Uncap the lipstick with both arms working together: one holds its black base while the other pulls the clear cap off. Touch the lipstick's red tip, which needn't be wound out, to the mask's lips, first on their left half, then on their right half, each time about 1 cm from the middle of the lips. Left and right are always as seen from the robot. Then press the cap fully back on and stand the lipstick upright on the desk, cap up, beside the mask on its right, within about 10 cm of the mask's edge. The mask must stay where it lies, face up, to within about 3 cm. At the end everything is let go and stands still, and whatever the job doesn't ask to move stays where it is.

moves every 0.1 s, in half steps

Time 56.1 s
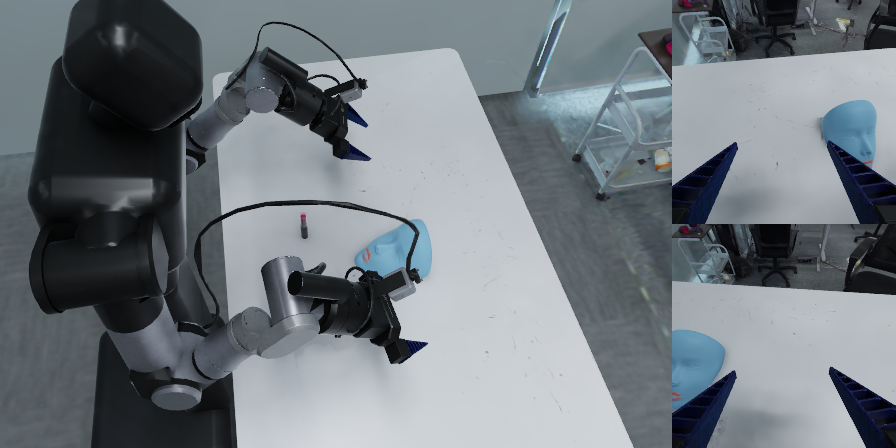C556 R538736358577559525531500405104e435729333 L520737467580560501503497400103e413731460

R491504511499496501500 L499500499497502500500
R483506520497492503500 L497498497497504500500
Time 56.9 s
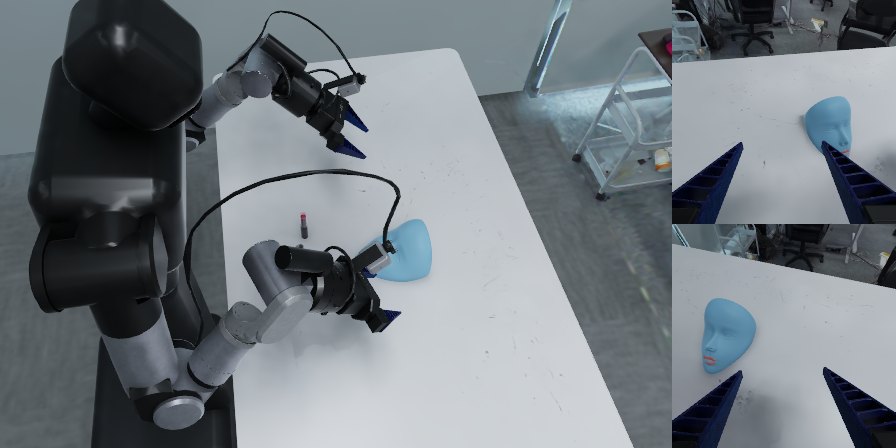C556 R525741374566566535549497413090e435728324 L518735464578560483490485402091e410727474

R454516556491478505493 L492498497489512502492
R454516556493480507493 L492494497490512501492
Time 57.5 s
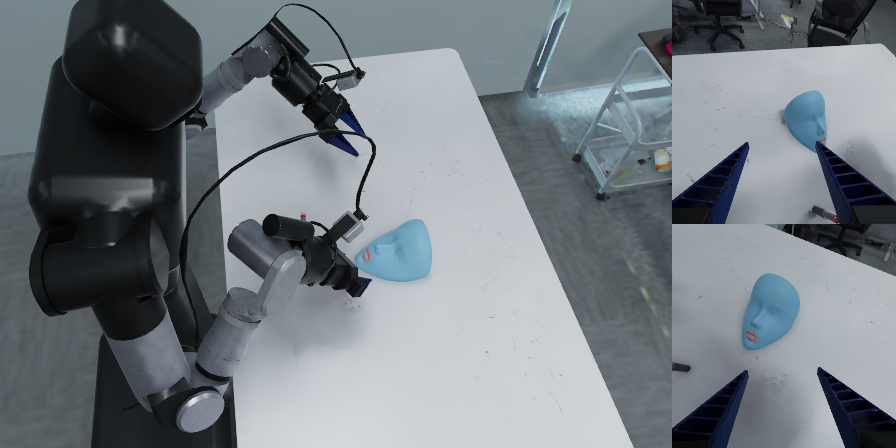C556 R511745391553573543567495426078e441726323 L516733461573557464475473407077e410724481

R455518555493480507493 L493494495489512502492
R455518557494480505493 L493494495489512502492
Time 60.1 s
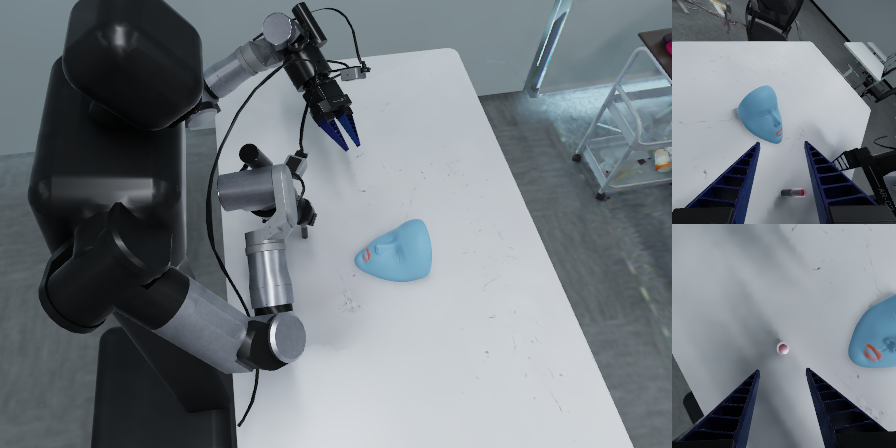C556 R479757429518586548594500465052e471714339 L511729455554545429451449430052e417720487

hold
hold
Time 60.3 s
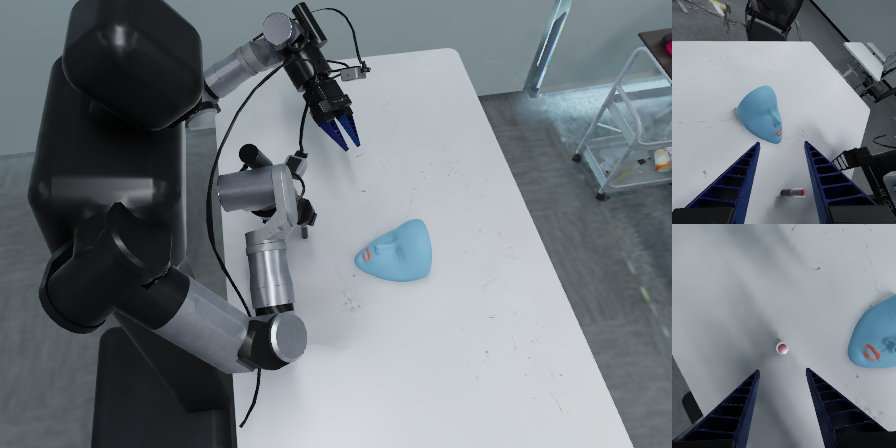C556 R479757429518586548594500465052e472714338 L511729455554545429451448430052e417720487

hold
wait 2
R501514507499498501495
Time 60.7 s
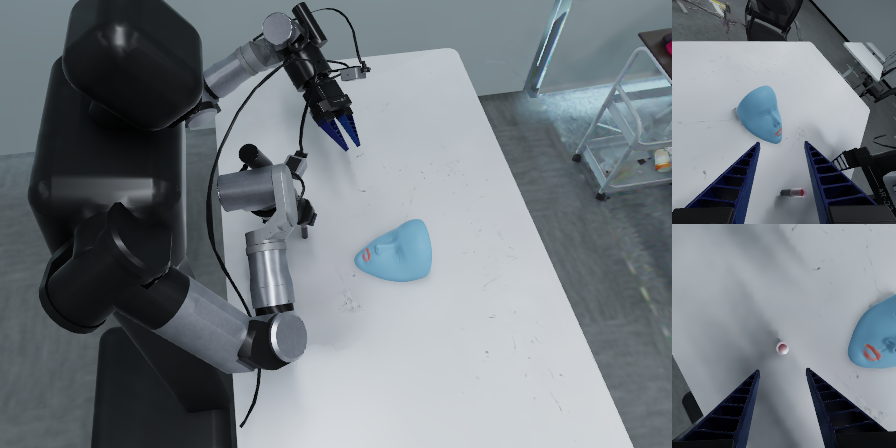C556 R479758429517586548594500465051e472714339 L511729455554545429451448430052e418720487

R505528514499498501495
R506536519500500500491
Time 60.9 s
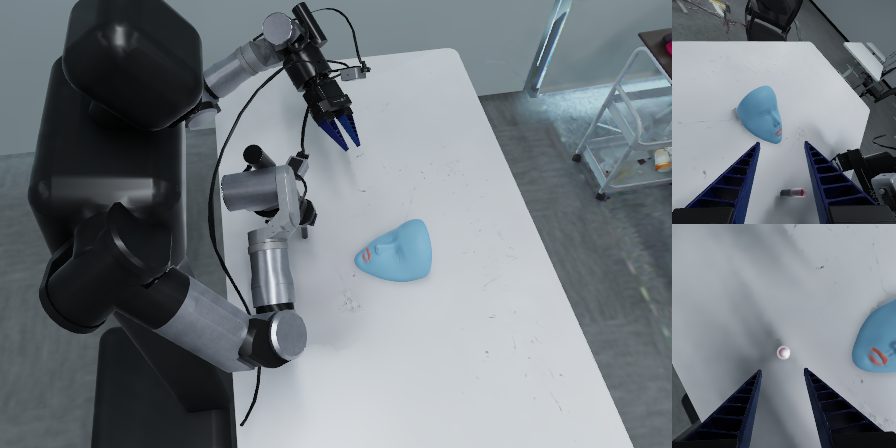C556 R480761431517586548594500466047e472714339 L511729455554545429450448430052e418720487

R508534517500500500493
R504530513e504496507
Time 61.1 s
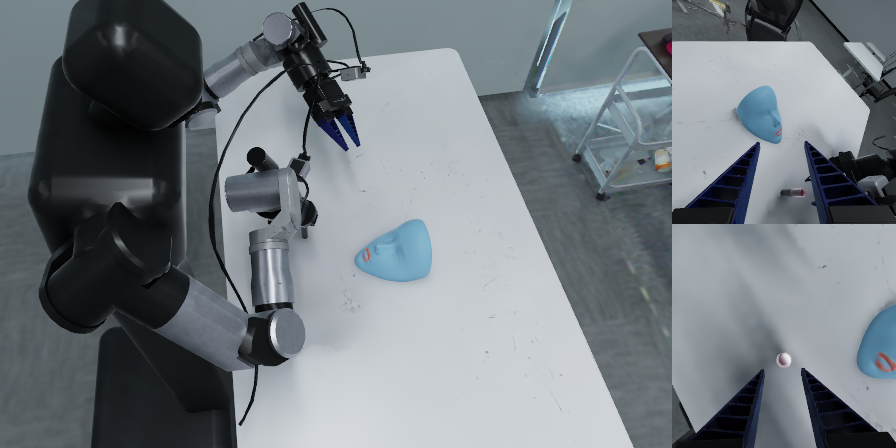C556 R480764433517586548594501466042e471715340 L511729455554545429450448430052e418720487

R505524512e508494506
R505520509
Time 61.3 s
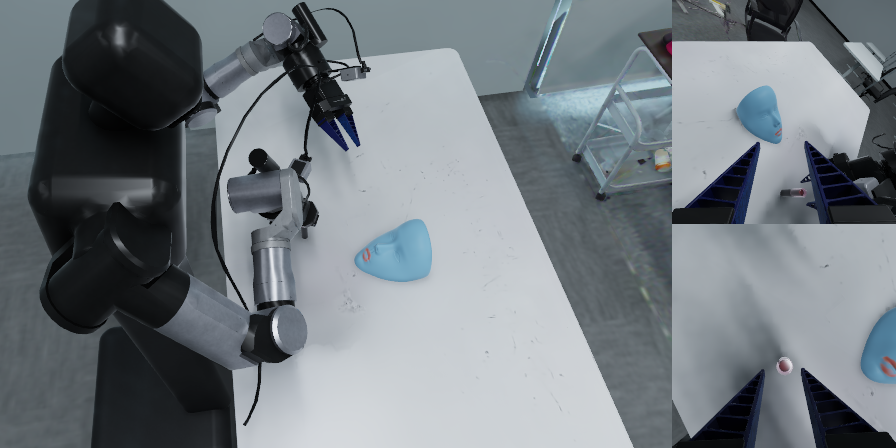C556 R481766434516586548594501466042e472714341 L511729455554545429450448430052e418720487

R505516506
R504512507
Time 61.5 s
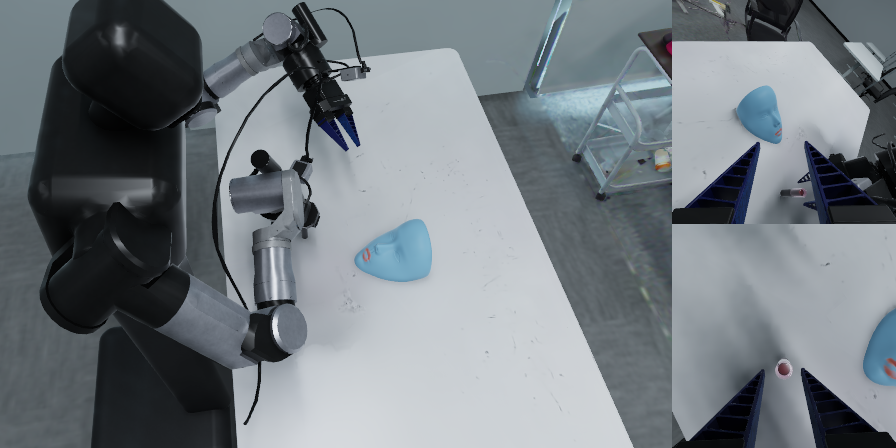C556 R481768434516587547594501466042e472714341 L511729455554545429450448430052e418720487

R503510506
R503510506
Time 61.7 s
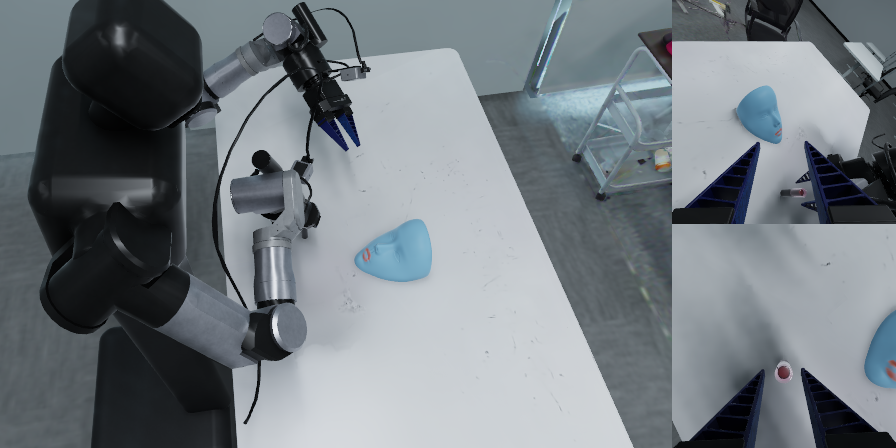C556 R482769435516586547594501466042e472714342 L511729455554545429450448430052e418720487

R503510506
R503510506e511492503
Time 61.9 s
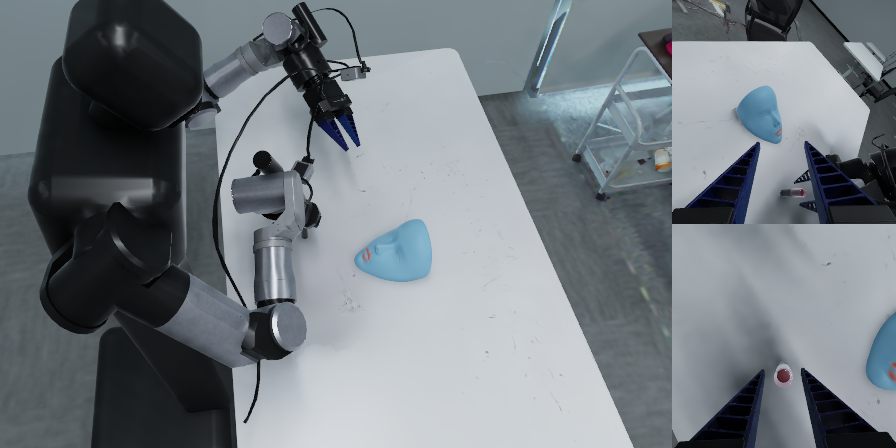C556 R482770436516586548594501466042e472714342 L511729455554545429450448430052e418720487

R500506503500500500460e510490502
R501502499499500499460
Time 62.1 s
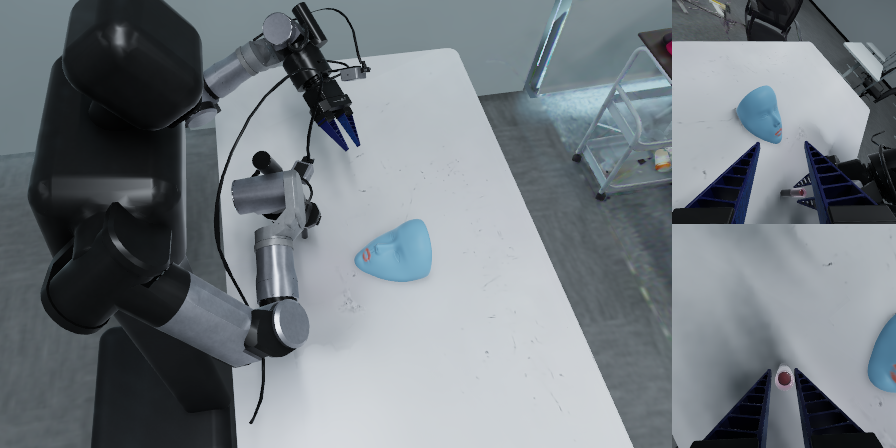C556 R482770436517586547594501466022e473713342 L511729455554545429450448430052e418720487

R501502499500500500473
R501500499500500500484
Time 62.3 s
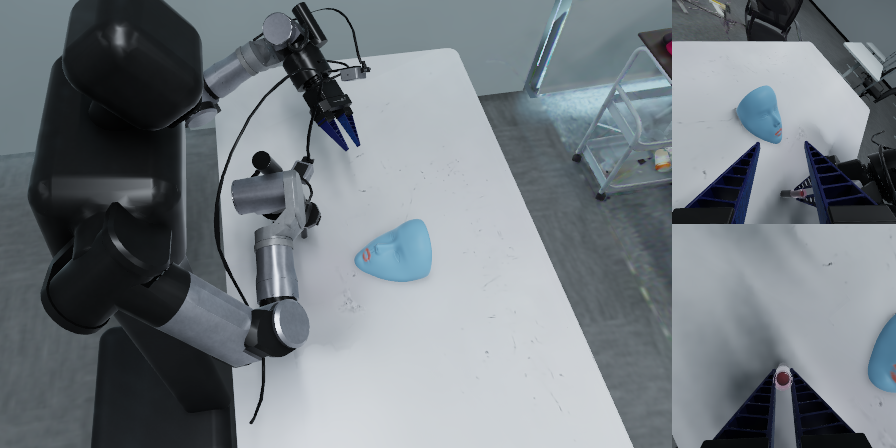C556 R482770436517586548594501466017e473713342 L511729455554545429450448430052e418720487

R501500499500500500484
R501502499500500500484
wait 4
R500490500 L499502496500502500500
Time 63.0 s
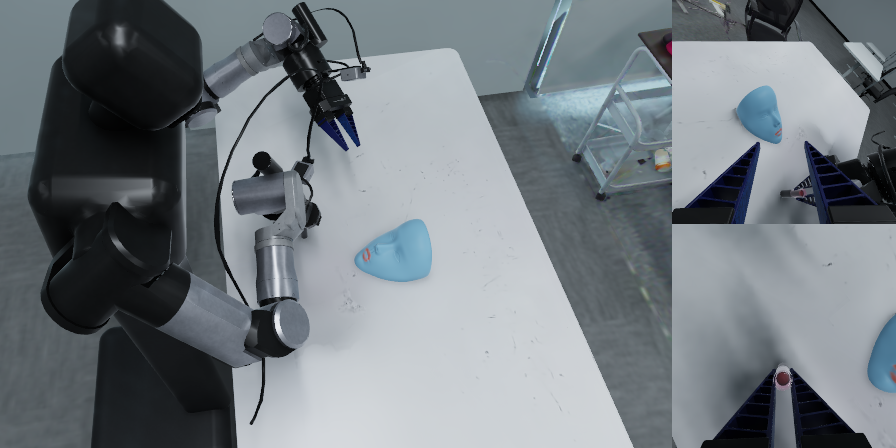C556 R482770436516586547594501466017e473713342 L511729455554545429450449430052e418720487

R500480500 L498502491
R506462495507504505490 L495504480496506501500
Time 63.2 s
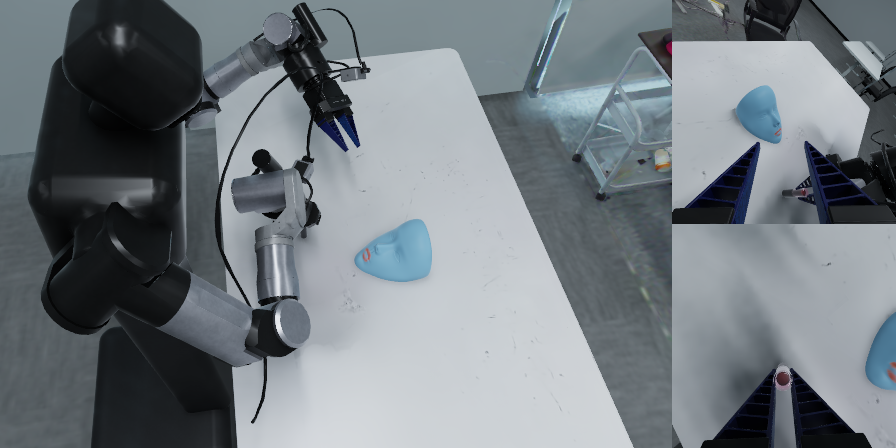C556 R482768435516586548594502466017e473713341 L511729454553544428449448431052e418720487

R512452489511508509490 L494504470493508501500
R518458478518512516490 L495506464493508501500
